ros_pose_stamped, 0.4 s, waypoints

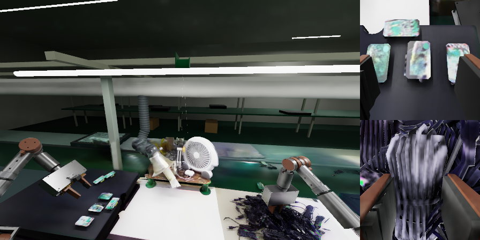R 648 -497 72, 5 1 -100, 9 -100 0, 27. L 613 473 216, -7 -71 -70, -100 10 0, 49. Base. Camera 132 2 693, 97 1 -25, 1 -100 0
right_pose: {position: {x: 0.6480, y: -0.4971, z: 0.0716}, orientation: {x: -0.999, y: -0.046, z: -0.028, w: 0.001}}
right_gripper: {position: 0.0272}
left_pose: {position: {x: 0.6127, y: 0.4733, z: 0.2161}, orientation: {x: 0.619, y: -0.683, z: 0.262, w: 0.286}}
left_gripper: {position: 0.0492}
base: {forward: 0.0000, left: 0.0000, turn_left: 0.000}

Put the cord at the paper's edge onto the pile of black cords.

right_pose: {position: {x: 0.6494, y: -0.4978, z: 0.0725}, orientation: {x: -0.999, y: -0.042, z: -0.027, w: 0.004}}
right_gripper: {position: 0.0406}
left_pose: {position: {x: 0.6130, y: 0.4730, z: 0.2157}, orientation: {x: 0.620, y: -0.683, z: 0.263, w: 0.282}}
left_gripper: {position: 0.0498}
